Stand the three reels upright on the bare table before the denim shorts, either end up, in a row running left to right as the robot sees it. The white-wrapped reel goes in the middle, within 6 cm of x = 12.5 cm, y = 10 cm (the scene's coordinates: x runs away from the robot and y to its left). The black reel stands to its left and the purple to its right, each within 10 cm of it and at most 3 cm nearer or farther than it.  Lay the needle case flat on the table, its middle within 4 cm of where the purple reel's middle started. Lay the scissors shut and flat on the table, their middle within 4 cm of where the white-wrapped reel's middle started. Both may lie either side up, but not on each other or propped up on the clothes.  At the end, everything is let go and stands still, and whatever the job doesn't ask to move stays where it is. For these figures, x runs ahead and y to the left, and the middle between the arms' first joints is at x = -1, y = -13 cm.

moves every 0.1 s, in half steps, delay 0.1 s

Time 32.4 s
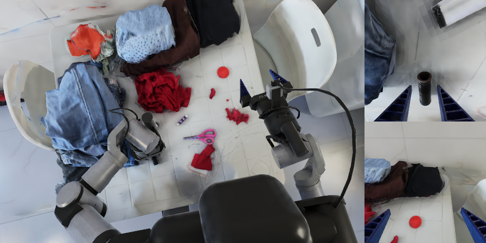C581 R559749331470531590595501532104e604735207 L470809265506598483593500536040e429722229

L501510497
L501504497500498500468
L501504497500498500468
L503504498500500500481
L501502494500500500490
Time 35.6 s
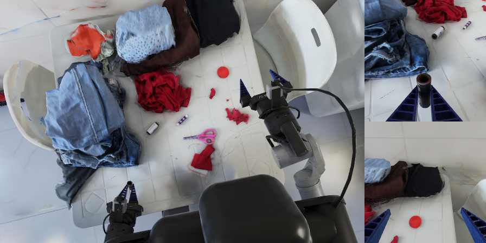C581 R559749331470531590595501532104e604735207 L451789239510548587599500488019e411697172

L480538472524512501490
L483532484522510501490
L488526489517508501490
L490522492512506500490
L494518494509506499490
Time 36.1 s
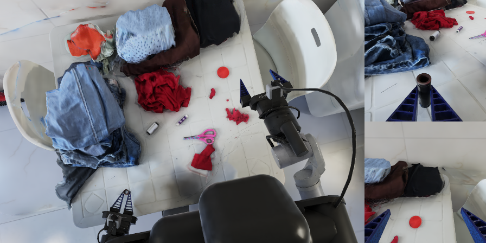C581 R559749331470531590595501532104e604735207 L448796233519529594598502480019e418710171

L495516496510504501490
L496514498509504499490
L496512498507504500490
L493512497507502500490
L498512497506502499490
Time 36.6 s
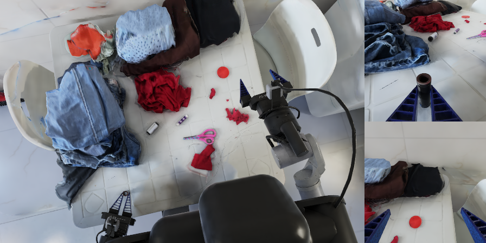C581 R559749331470531590595501532104e604735207 L446799232522521595597502477019e424717173

L499508498
hold
hold
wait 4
L500502500
L500506500
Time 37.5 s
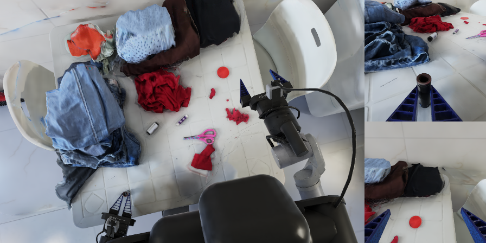C581 R559749331470531590595501532104e604735207 L446801231523519595597502476019e426720173

L500508500
L500510500
L500500500500500500490
hold
hold
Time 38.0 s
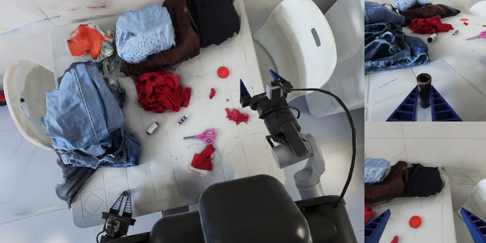C581 R559749331470531590595501532104e604735207 L447801232524518596597502476019e427721174

hold
hold
hold
L500502500500500500525
L500500500500500500525
L500500500500500500518
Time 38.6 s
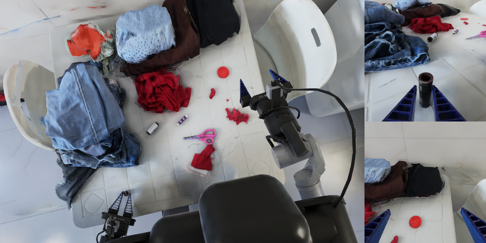C581 R559749331470531590595501532104e604735207 L446801232523518595597502476033e427721174

hold
hold
hold
L500486500494502501500
L500474500486504504500
L505460508474508504500
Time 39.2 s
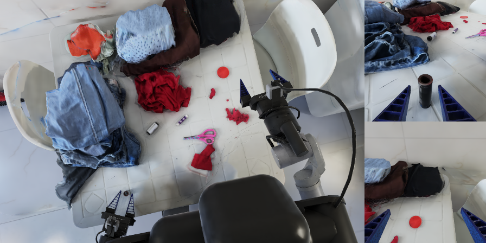C581 R559749331470531590595501532104e604735207 L446800232524522594597503474043e423717174

L514454519468510506500
L522460538468512506500
L529474550468512506500
L530484564469512510500
L533488569469512510500
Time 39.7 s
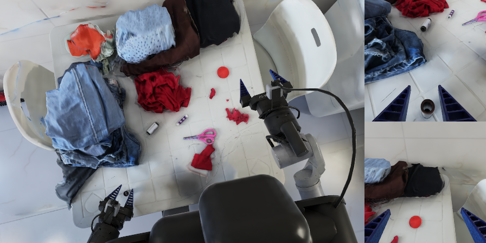C581 R559749331470531590595501532104e604735207 L448794238529553580593503465043e407693179

L535488572470512509500
L526490564478510509500
L525488548484508505500
L527490551481510507500
L530494559472512512500
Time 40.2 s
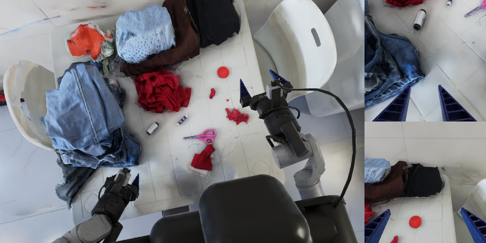C581 R559749331470531590595501532104e604735207 L454794252528573562590502457043e403686191

L532492574467516516500e497486627
L535492579462518519500e508486648
L541492585460520523500e522486668
L543490589456522525500e539484681
L540490591454524529500e559482685
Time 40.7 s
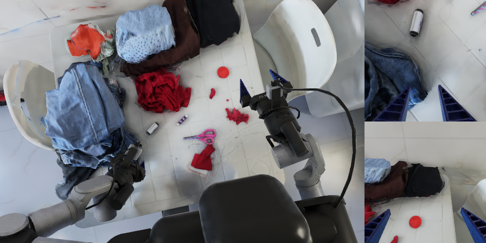C581 R559749331470531590595501532104e604735207 L459795265523588542587500451043e404685214

L536488593455524530500e577482681
L539488596458524531500e596488669
L533490595461522529500e607496650
L521490567480512517500e572498585
L508502551490506514500
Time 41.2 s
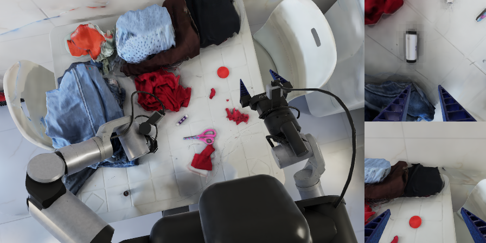C581 R559749331470531590595501532104e604735207 L467794282508599508578499437043e421685247

L505520530480506517500
L514516541485506514500
L505514535491504512500
L503514524492504510500
L504514518493504507500
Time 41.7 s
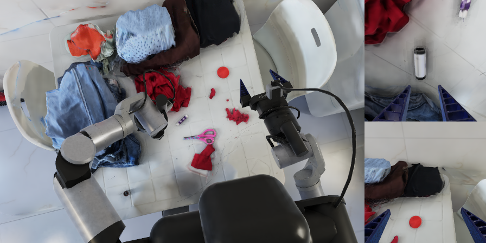C581 R559749331470531590595501532104e604735207 L469798289496600495574499433043e436689258

L501510516495502508500
L503508512494502506500
L502508511496502505500
L500508512496502505500
L504508510496502505500
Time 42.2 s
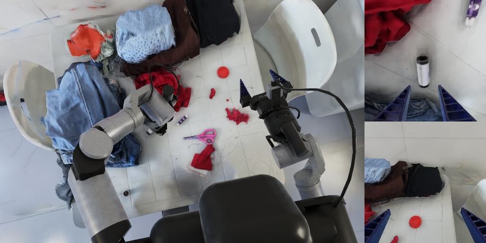C581 R559749331470531590595501532104e604735207 L469801292490599489572500431043e444693262

L503506508498500504500
L502504503
L500502500
hold
hold
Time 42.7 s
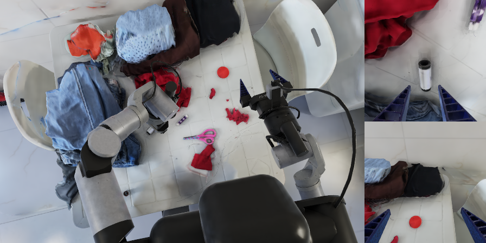C581 R559749331470531590595501532104e604735207 L470802294488599488572500431043e448695262

L502510499
L502520499498498501500
L502524499
L500520500500496500500
L499516503
L501514502
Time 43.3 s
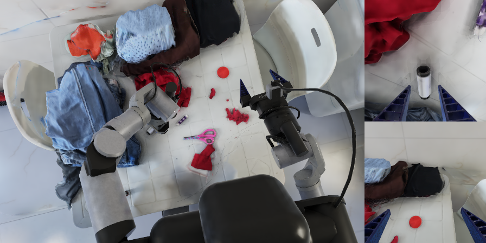C581 R559749331470531590595501532104e604735207 L470807294488598487573500432043e451698262

L503514501
L501514502500498500500
L501512502
L500508500
L502504499499500498464
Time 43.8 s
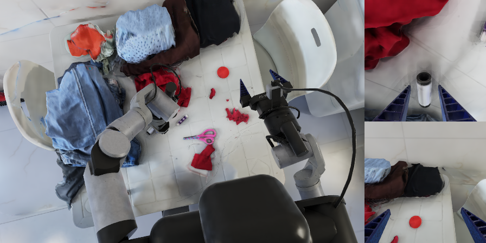C581 R559749331470531590595501532104e604735207 L470810294488598487574500433043e453701262

L501500502499500498464
L503500501500500500478
L503500501500500500490
L500500500500500500490
L500500500500500500490
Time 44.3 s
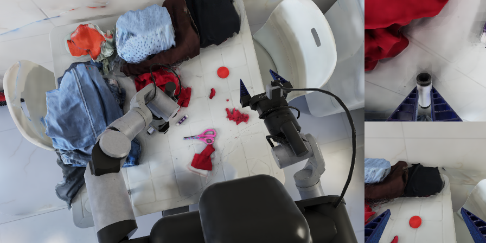C581 R559749331470531590595501532104e604735207 L470810294489598486574499433019e451700261

hold
L500488496507498496490
L501478490511494491490
L498460482520494483490
L503448475527492479490
L501448464526492477490
L508456460527494476490
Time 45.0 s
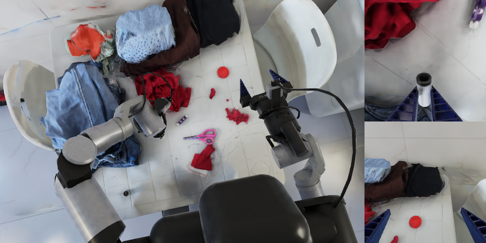C581 R559749331470531590595501532104e604735207 L469801291501600503580501439019e432691255

L502472450528492478490e412484423
L504482439527492479490e422502412
L505492433527490479490
L503496432528490478490
L502500428527490479490
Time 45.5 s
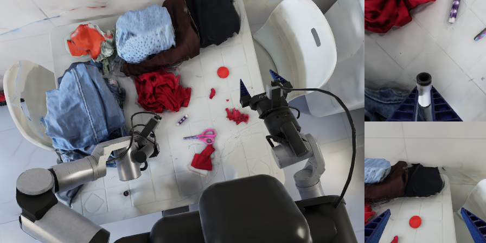C581 R559749331470531590595501532104e604735207 L469795279518593533585502447019e412688234

L498502428528490480490
L498502428529490482490
L495502428527488483490
L495502428527488483490
L491504433527488486490
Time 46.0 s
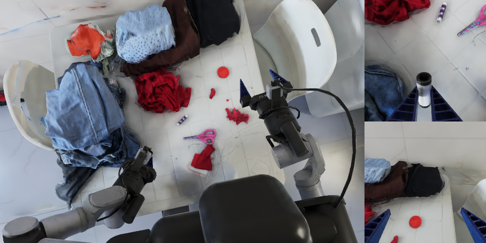C581 R559749331470531590595501532104e604735207 L468794264529574560589502455019e405695204

L489508452516492492490e512518417
L493508455516492492490e518518423
L495502473515494493490
L491510456513492494490
L494500475516494495490
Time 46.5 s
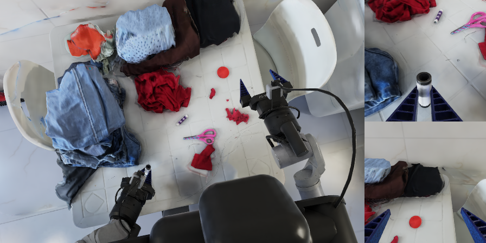C581 R559749331470531590595501532104e604735207 L467794254530559575592501462019e408700184

L493510455517494494490
L490504450530490491490
L494514452514494496490
L494518464512496497490
L494512471522494493490
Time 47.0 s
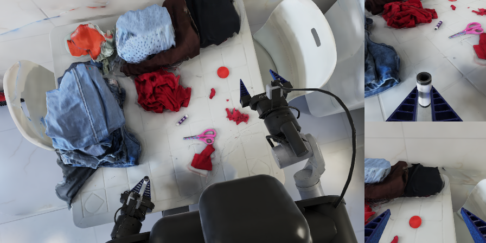C581 R559749331470531590595501532104e604735207 L466794244528542586595502468019e414706175

L496522460518494496490
L495520470515494498490
L496518479512496497490
L497516483511498498490
L497514488507498500490
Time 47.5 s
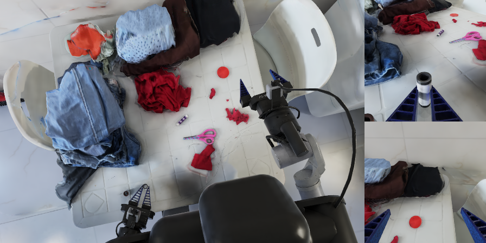C581 R559749331470531590595501532104e604735207 L465798238525527593596502473019e423716173

L499510491507498500490
L499508491508500497490
L499510491506500499490
L497510492507498500490
L501506494
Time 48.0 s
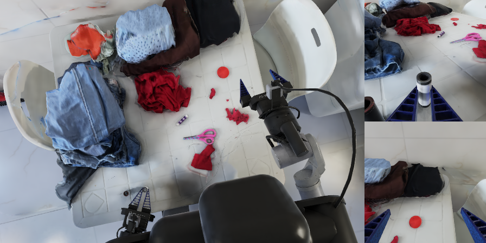C581 R559749331470531590595501532104e604735207 L464800235524520595597502475019e428721172

hold
hold
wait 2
L501502502
L501506502
L500508500
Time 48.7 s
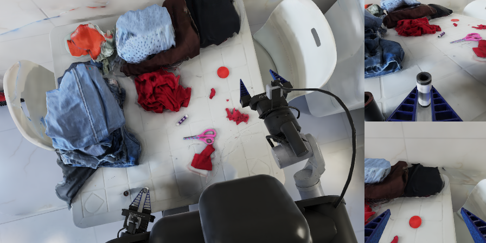C581 R559749331470531590595501532104e604735207 L465801235523519595597502476019e430723172

L500508500
L500508500
L500508500
L500508500
L500500500
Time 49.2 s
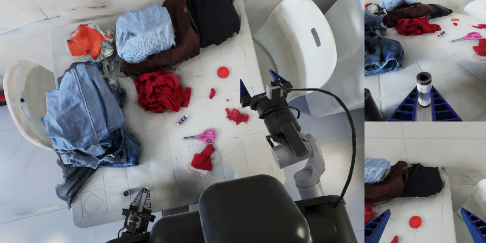C581 R559749331470531590595501532104e604735207 L465803235523518596597502476019e432724173

hold
hold
hold
hold
L499502498502500499525
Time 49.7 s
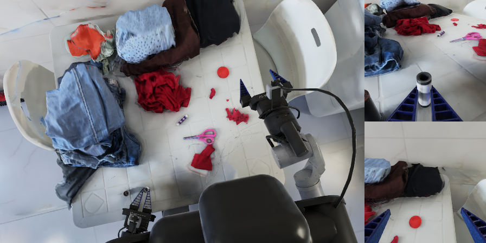C581 R559749331470531590595501532104e604735207 L465802235524518595597502476019e431724173

L500500500502500499525
L503500501500500500517
hold
hold
hold
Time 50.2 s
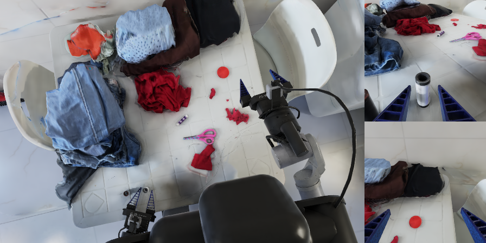C581 R559749331470531590595501532104e604735207 L465803235524518595597502476043e431724173

hold
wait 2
L500482500494502501500
L501466502486506504500
L506452510475510506500
L516444523468512506500
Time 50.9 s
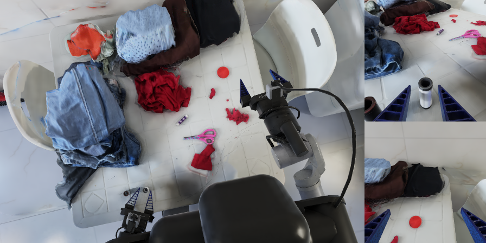C581 R559749331470531590595501532104e604735207 L464799235526527593596504472043e424717173

L529452543466512507500
L540466557468512506500
L544478567473512505500
L541486569475512509500
L532486555483510506500
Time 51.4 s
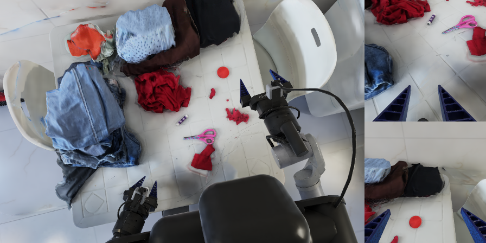C581 R559749331470531590595501532104e604735207 L471793246531556577592503461043e410701178

L534488554483512506500
L535494561478512509500
L534490554483510506500
L535490556482512509494e494508600
L536494562477512512494
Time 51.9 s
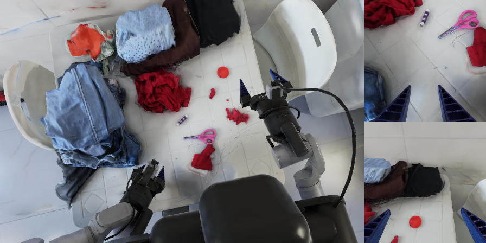C581 R559749331470531590595501532104e604735207 L477793259531572562589501454041e407702195

L532490555485510510500
L530490556486512511500
L532498555478512514500
L527492559486510511500
L525496555486510511500
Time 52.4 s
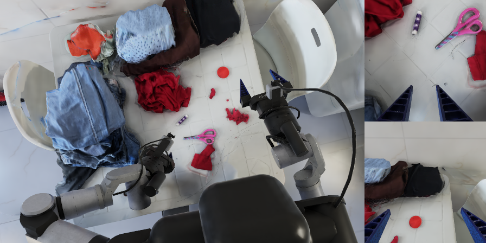C581 R559749331470531590595501532104e604735207 L485792272528586543584500446037e412703223

L527500559479512515500
L524494558487510513500
L523496559485510514500
L525504560478510518500
L523498559488508515500e563502560
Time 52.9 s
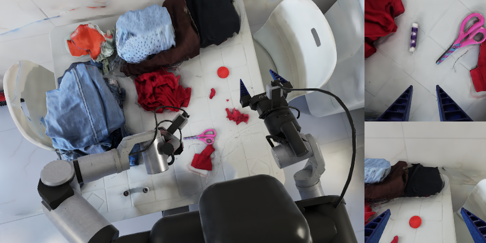C581 R559749331470531590595501532104e604735207 L492793284520595523578499437037e424701244

L517508550486508516500e567508548
L519518545482508516500
L520512551485506514500
L510516539489504512500
L509518530492504510500
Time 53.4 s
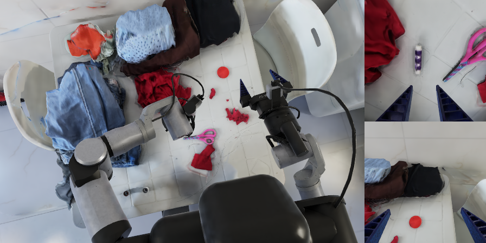C581 R559749331470531590595501532104e604735207 L498796296508599508573500431037e444702258

L505518520494504509500
L503514517494502506500
L503510512494502506500
L502508511496502505500
L504506510496502505500
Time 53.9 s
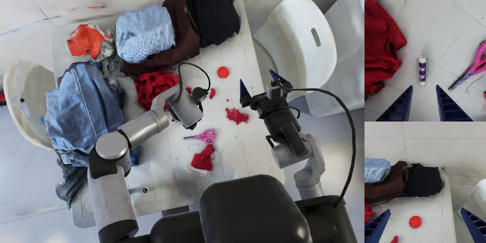C581 R559749331470531590595501532104e604735207 L500800300502600502570500429037e456703261

L501508509
L504508510498502504500
L503506508
L502502503
hold
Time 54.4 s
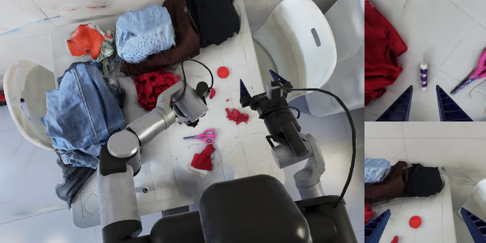C581 R559749331470531590595501532104e604735207 L500801302499600499569500428037e462704262

hold
hold
L501512502498502501500
L501524502
L501526502
L499524498
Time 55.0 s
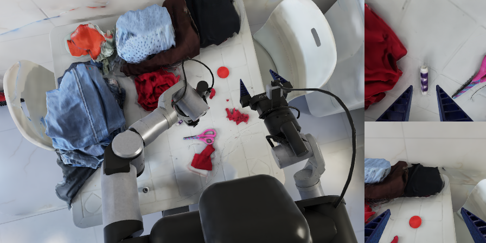C581 R559749331470531590595501532104e604735207 L501804303499600499569500427037e465705262

L500518500497500499500
L500516500
L500514500
L502514499500502500500
L502514499
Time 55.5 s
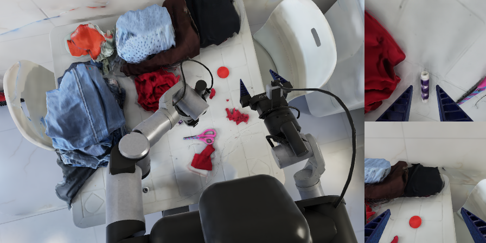C581 R559749331470531590595501532104e604735207 L501808303499600498568499427037e468707261

L500512500
L499508498500500500463
L499504498500500500463
L499502498500500500478
L499502498500500500489
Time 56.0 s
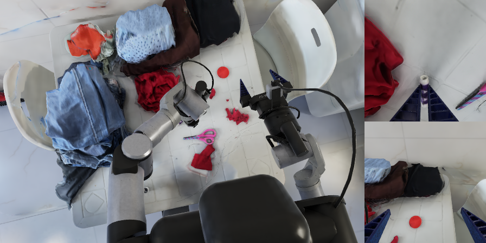C581 R559749331470531590595501532104e604735207 L501810303499600498568499427012e469708260

L499502498500500500489
L497502499500500500489
hold
L496488493506496494490
L496476486510494489490
L499458475517494482490
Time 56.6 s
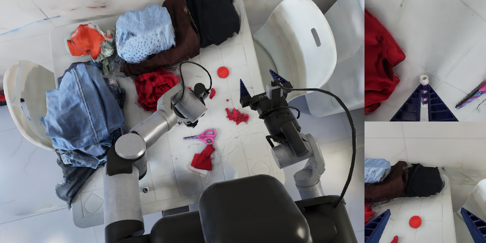C581 R559749331470531590595501532104e604735207 L500808303501600501570500429012e463707259

L505446466525492475490
L498450454526492474490
L501456448526492474490
L499470437525490475490
L495482432525490475490
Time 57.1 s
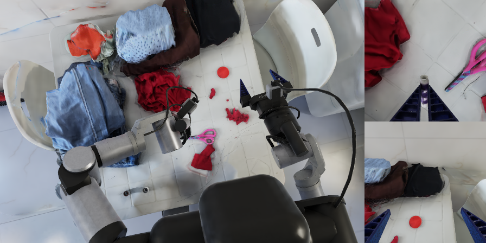C581 R559749331470531590595501532104e604735207 L497797295519595526578502437012e433705249

L492494427526490477490
L490498426528490478490e439542375
L490500424527488479490e454544361
L487500423527486479490
L487500426527488479490
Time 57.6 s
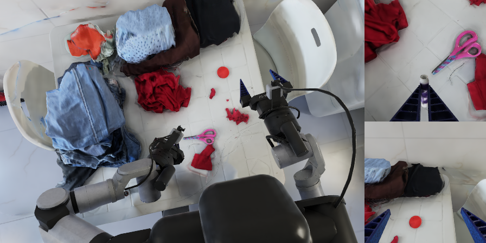C581 R559749331470531590595501532104e604735207 L494795279532578554584502446012e417712219

L483504423526486481490
L481504427527486483490
L480506434524486485490
L484510451514490492490
L485508465513492494490e536500414
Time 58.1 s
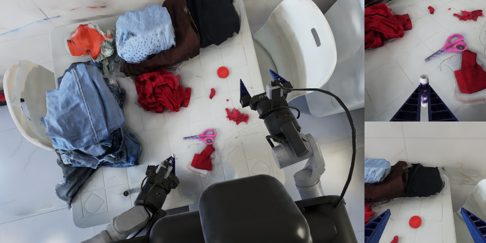C581 R559749331470531590595501532104e604735207 L490794263536555575590501456012e418716183

L488502472515494493490
L479512459513490494490
L486504466514492496490
L487506452521492492490
L484502444530488488490e517520504
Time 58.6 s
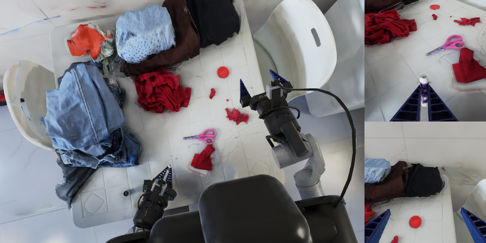C581 R559749331470531590595501532104e604735207 L487793254534540585593502462012e425716169

L491512459516494495490
L494514468514496496490
L488508470524492492490
L490520461520494495490
L493514481512496500490
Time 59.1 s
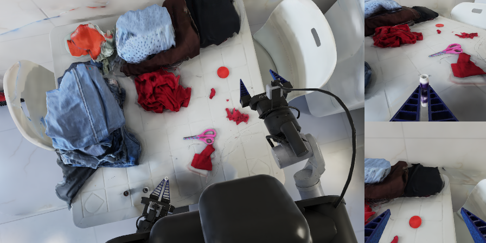C581 R559749331470531590595501532104e604735207 L484795243529519594595501470012e431722169

L495512489510496501490
L495510489512496497490
L496514486511498498490
L495512489507498500490
L496508490506498499490
